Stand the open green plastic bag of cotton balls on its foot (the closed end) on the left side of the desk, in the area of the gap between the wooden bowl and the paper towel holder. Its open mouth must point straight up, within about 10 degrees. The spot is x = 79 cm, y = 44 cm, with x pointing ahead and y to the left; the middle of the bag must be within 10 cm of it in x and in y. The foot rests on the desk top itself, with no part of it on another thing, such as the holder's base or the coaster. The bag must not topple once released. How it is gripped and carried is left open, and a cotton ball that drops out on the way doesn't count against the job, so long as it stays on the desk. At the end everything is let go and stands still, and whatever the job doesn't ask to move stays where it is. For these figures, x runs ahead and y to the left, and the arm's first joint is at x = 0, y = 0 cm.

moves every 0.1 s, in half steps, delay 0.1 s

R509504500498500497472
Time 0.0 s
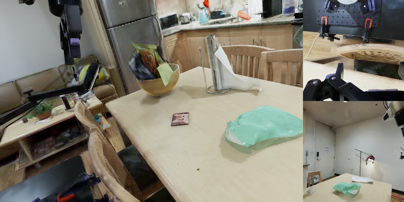C523 R447518371485592464445523580088e387417307

R518508499494498494472
R543518499488496486475
R566528499483494478485
R593540502475494468495
R611548506470492464500
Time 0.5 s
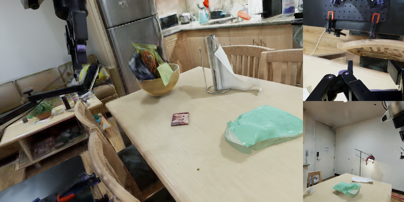C523 R455521370495590458445533577059e391417310

R626554511468490461500
R632558517469486462500
R635564522472482463500
R637566526475480464500
R636572528478474466500
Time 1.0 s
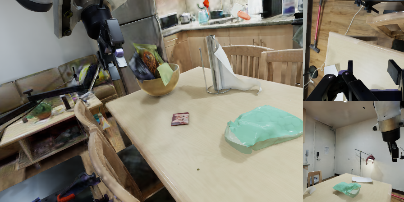C523 R478532369524578442449561561059e406418322

R632576530482472469500
R629582532486468471500
R627586533488464475500
R626592532492462477500
R624596531495460482500
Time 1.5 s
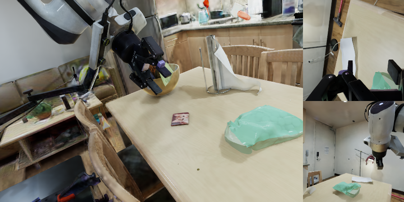C523 R501546372552564443450576540059e424423332

R618604529499458487500
R614608530501456490500
R606614529504454495500
R600618530506454499500
R590616529508456502500
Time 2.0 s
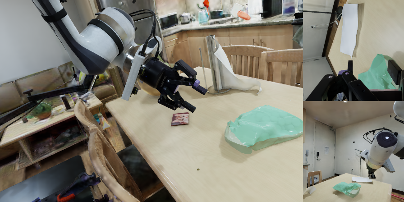C523 R521566376571560462444580523059e440432337

R583612529509458504500
R570596527510464506500
R559582526510470506500
R545558523509480504500
R535540521508486502500
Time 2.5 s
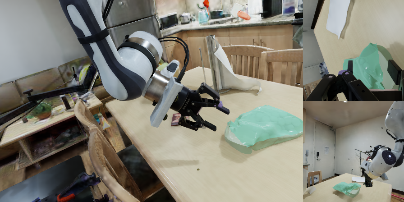C523 R532584378575564482437577512059e452441339

R524522518505492501500
R516510516504494500500
R512504514
R510500510
R511500507
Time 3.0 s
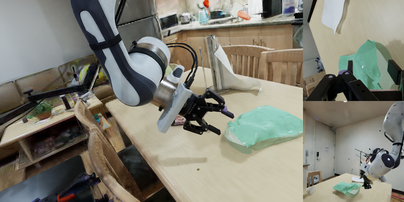C523 R534586380575564485436576511059e455444339

R511500507
R510502506
R506502503
R503504501
hold
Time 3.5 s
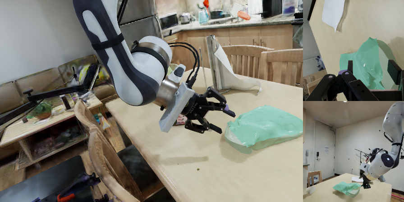C523 R535586381575564486437576511059e455444339

hold
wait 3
R504504502
R507510505
R520524507
R531538510500498500500
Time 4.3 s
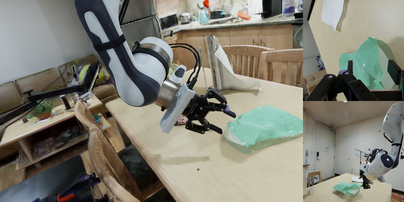C523 R536587381575564486437577512059e457446339

R539548508
R545554506
R545552502
R544546500
R538538499
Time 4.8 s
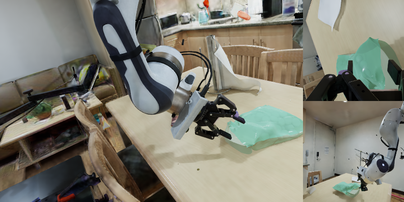C523 R543595381576564487437577511059e461453341

R532530500
R523520501
R517514502
R510508501
R505504501
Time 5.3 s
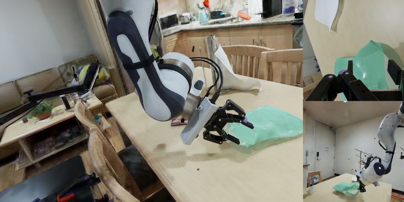C523 R547599381576564487437577511059e464457341

hold
hold
hold
R504492500501500502460
R505484501501500502460
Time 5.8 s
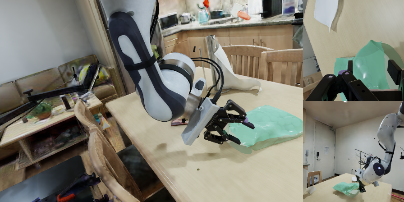C523 R547599381575564487437577512056e464457341

R514458504500500500460
R516434504498500501460
R525398511497498502462
R523376517495496503466
R527358531491488505470
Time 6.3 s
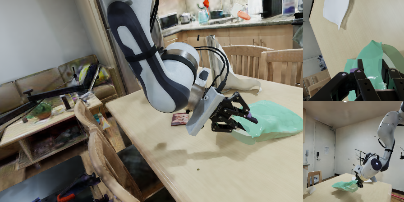C523 R554588383577563488438578512026e462453339

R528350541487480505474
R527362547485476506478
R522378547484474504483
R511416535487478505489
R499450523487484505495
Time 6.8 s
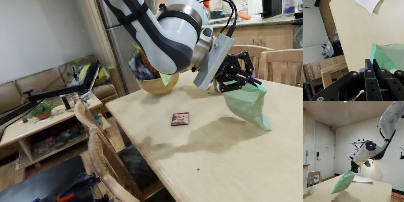C523 R562562392578562495438578499003e456443335

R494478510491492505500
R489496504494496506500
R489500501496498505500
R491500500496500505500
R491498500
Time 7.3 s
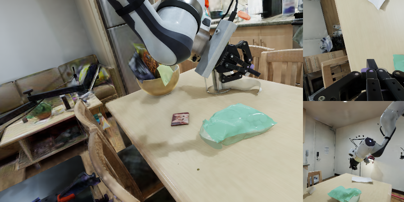C523 R562559393578562496438578494000e454441335

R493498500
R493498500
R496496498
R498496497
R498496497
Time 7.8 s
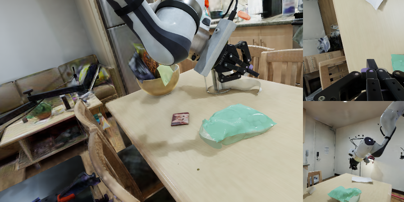C523 R562559394577564495436576493000e455441334

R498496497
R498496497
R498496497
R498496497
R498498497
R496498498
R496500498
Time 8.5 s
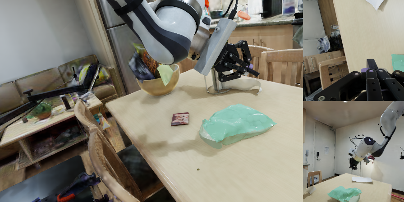C523 R562559394577564495436577493000e454441334

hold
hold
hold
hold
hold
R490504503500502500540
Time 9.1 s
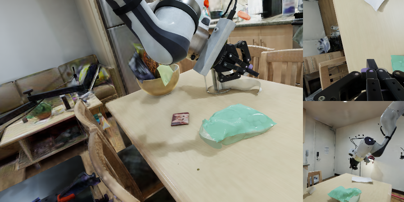C523 R561559393577564495436577493000e454441334

R481510504503502501540
R454524508504506502540
R431534512506510503540
R400552514508514502538
R379564514509516500529
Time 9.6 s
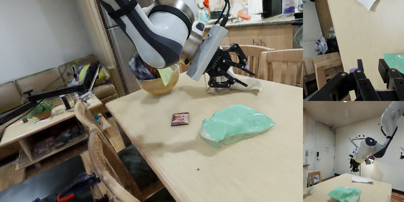C523 R553564394575566493434575496040e453440336

R366574507509516500520
R364580504510514497511
R376578497509510495500
R390576496510508494500
R413568497510506494500
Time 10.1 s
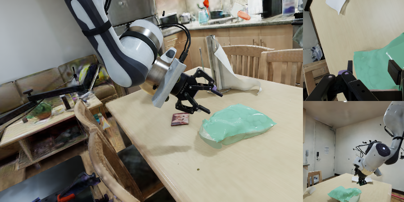C523 R527579394574566488434575504060e450440341

R430564498510504494500
R455550502509502495500
R472538507507502496500
R488524511507500496500
R499516514507500496500
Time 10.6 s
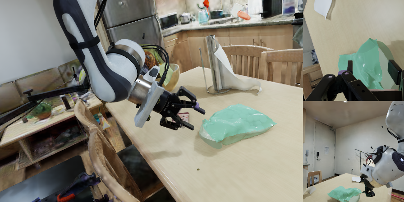C523 R516586392575565488435576507060e449442345

R503512514507500496500
R503512514505500497500
R503512514505498497500
R503512514506498499500
R503512514
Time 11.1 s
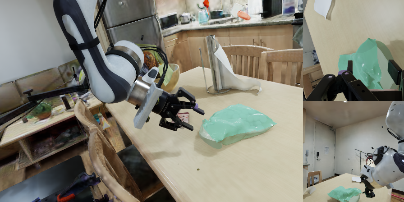C523 R516586393575565488436576508060e449442345

R503510510
R505508509
R507504508
R506502503
R505500501
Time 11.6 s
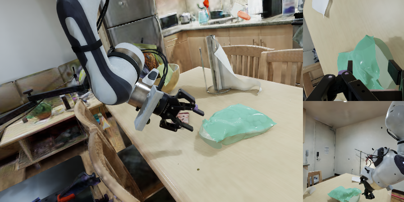C523 R516588394576565490436576509060e450443346

hold
hold
hold
hold
hold
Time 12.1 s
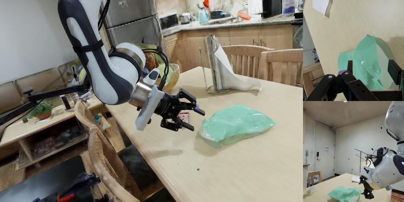C523 R517588394576564490436576509060e450444346

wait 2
R503504501
R507510500
R519522501
R531536501500496500500
R540546502
R544552500
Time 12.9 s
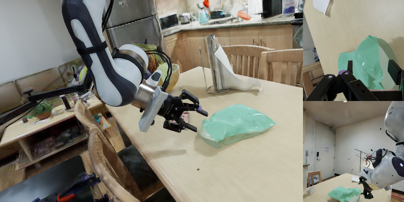C523 R520590394577564491437577507060e452446347

R544550500
R540544502
R533536502
R529530502
R522524501
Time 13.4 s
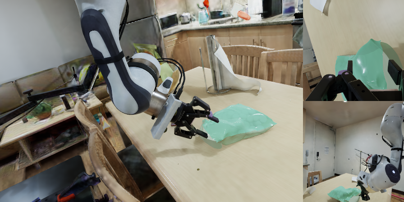C523 R527597393577563491437577506060e456452348

R516518500
R510512501
R504508500
R503506501
R502506499
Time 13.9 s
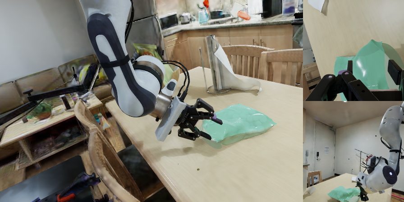C523 R529599394577564491437577506060e458454349

R502506499
R502504499
hold
hold
R498500504
R498500504
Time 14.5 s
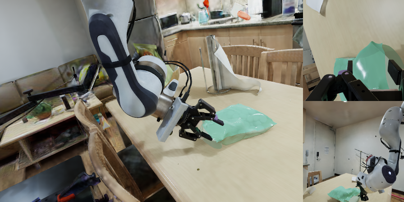C523 R529599393576564491436576507060e459455348

hold
hold
hold
hold
R504492500500500500460
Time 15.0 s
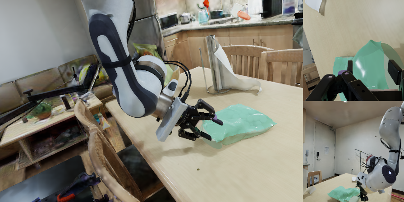C523 R529599394576565491436576508060e459454348

R505482501500500500460
R514458504500502500460
R519432505498502501460
R530396513497498502462
R531374519495496503465
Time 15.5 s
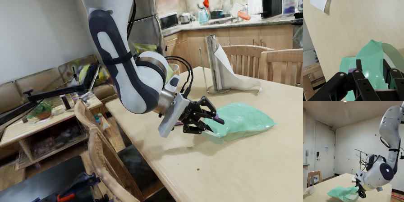C523 R533593395577563491438578510031e457451346

R537358532491488505469
R540350542487480505474
R537362548482476505478
R533378550482474505483
R520416539485478506488
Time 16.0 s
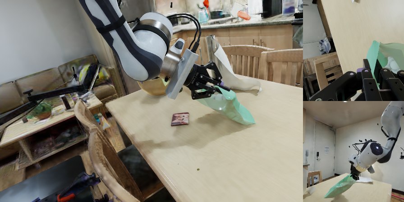C523 R544565404579561496438579499005e451442341

R509448527488482507495
R502474512490490506495
R499484505493494504495
R494490501495498503495
R494490501
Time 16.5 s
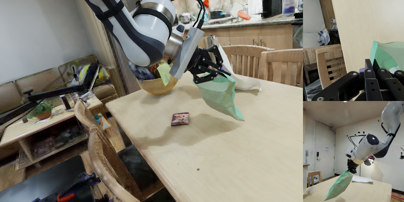C523 R546560407578563499437578492005e450439339

R494490501
R494490501
R496490500
R497490499
R497492499
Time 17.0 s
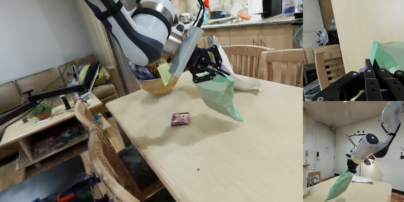C523 R546560407577563498437577491005e449439339

R497496499
R496498498
R496502498
R496502498
R496502498
R496502498
R496500498
hold
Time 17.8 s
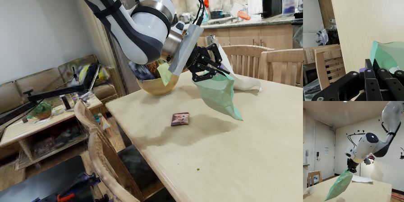C523 R546559407577564498436577490005e449438339

hold
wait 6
R500500509498496501495
R498500517496492500495
R496496546491482500495
R494492570487472501495
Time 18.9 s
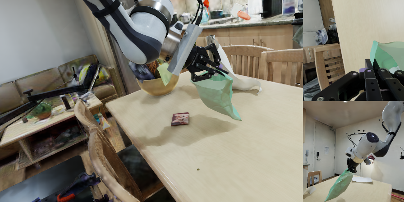C523 R544559409577564499437576487005e448438340

R493488605481460499495
R493488628478454499495
R493492645476448498495
R495500653474446499495
R497506656474446499495
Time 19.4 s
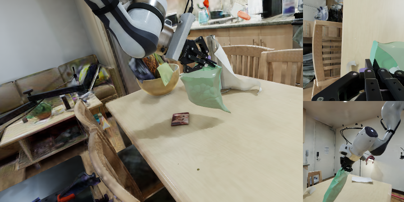C523 R539554429576564512445573460005e448440344

R500510657473446501495
R501512659473444501495
R501512659475444500495
R503514659474444499495
R503518659474444499495
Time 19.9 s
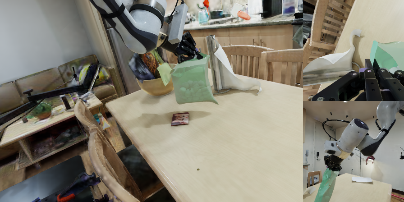C523 R535552455569567526465563431005e451448351

R502524660475444500495
R503528662477444499495
R504536657478446499495
R508542652479448500495
R513550635482456501495
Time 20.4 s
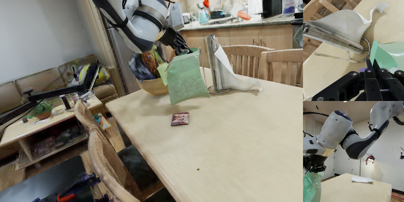C523 R529553482558573537494549413005e455462359

R518554621486464499495
R526560594490476499495
R530564573493488500495
R532560548
R534556531
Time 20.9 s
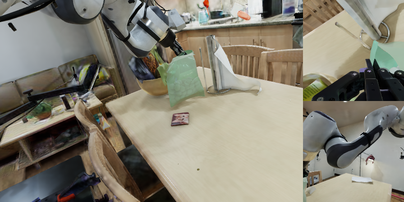C523 R527560499551576542511542410005e456480367

R535548517
R535540505
R534530499
R530522497
R528516496
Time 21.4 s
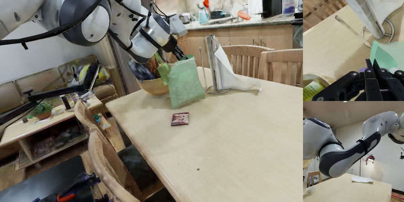C523 R528565501551575542512542410005e455488370

R526514497
R523514496
R523516496
R521514497
R519510496
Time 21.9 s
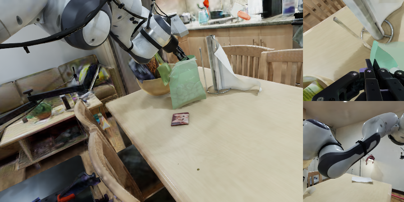C523 R529566501551576541510542410005e455490370

R514508497
R508506498
R505506497
R503506498
R503506498
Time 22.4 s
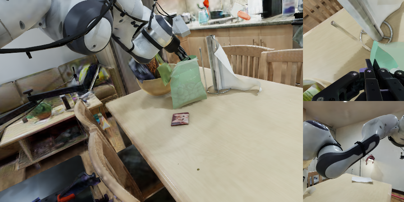C523 R531566501551576540509542410005e455492370

R503506498
R501504497
R501504497
R501504497
R501504497502500499518
R501504497502500499518
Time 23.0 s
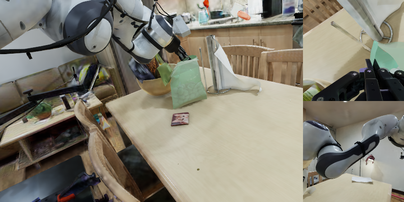C523 R531566501551576540509542410006e455492370

R501504497502500499517
R498508497500500500507
R498508497
R498508497
R498508497
R498508497
R498508497
R498508497
R498508497
R495504496
R493500492
R486488487
R478476482
R468456472
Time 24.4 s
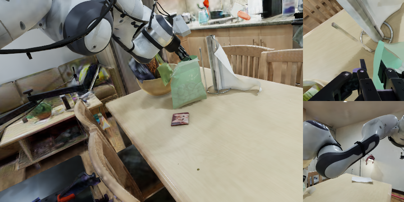C523 R531566501551576541509542410023e455490370

R459436464
R453412451
R450394441
R452398435
R454408432
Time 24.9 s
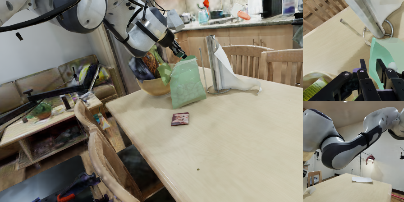C523 R524555499550576542510543410023e455478367

R462432437
R467452443
R475470452
R483478462
R488482467
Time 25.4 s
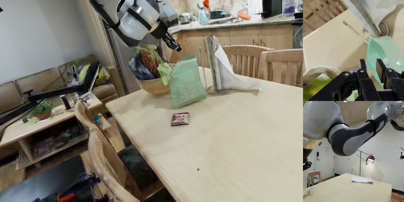C523 R520548495551576541510542410023e455466362

R491482473
R492480474
R493480476
R493482479
R490490483
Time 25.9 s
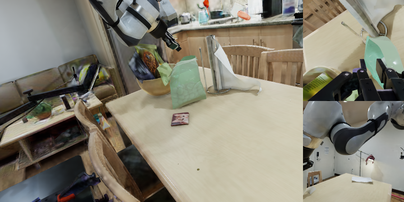C523 R520546493551576541509543410023e455464361

R489500488
R490506494
R493508500
R499506503
R500504504
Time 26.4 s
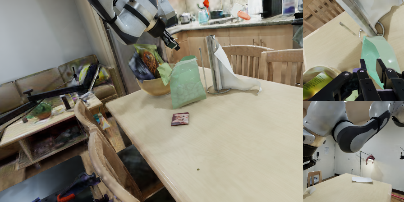C523 R519546491551576540509542410023e454461359

R503500505
R501500506
R501500506
R501500506
R501500506
R501500506
R501500506
R503500505
R503500505
R503500505
R502502503
R502504503
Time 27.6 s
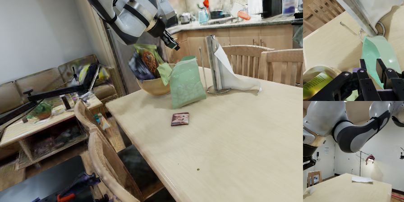C523 R519545491551576541509542410023e454461359

R503504501
R503504501
hold
hold
hold
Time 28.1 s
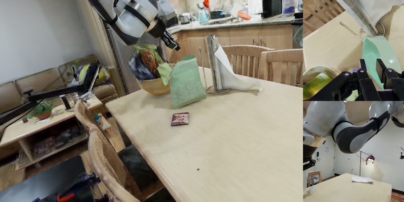C523 R519546491551576541509542410023e454462360

hold
hold
hold
hold
hold
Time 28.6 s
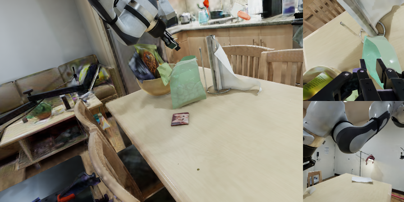C523 R519546491551576541509543410023e454462360

hold
hold
hold
hold
hold
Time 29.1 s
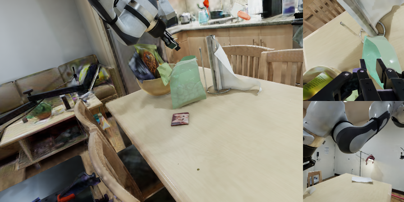C523 R519546491551576541509543410023e454462360

hold
hold
hold
hold
hold
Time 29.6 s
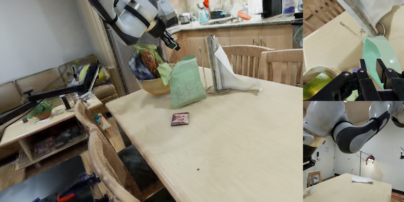C523 R519546491551576541509543410023e454462360

done
